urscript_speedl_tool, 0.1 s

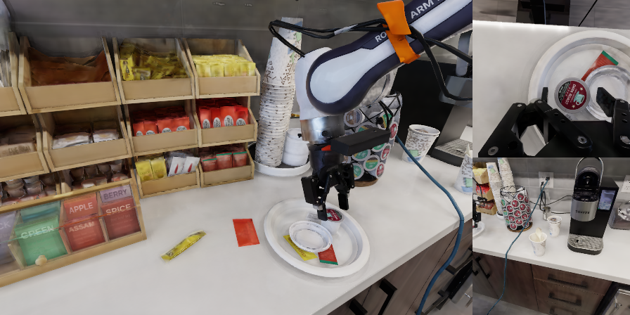R 232 365 431, 21 91 -35, -85 0 -52, 70. Camera 419, 1 47 88, 100 -3 0

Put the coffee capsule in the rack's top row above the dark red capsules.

speedl(in_tool([0.000, 0.000, 0.000, 0.00, 0.00, 0.00]), a=5)
rq_move(52)
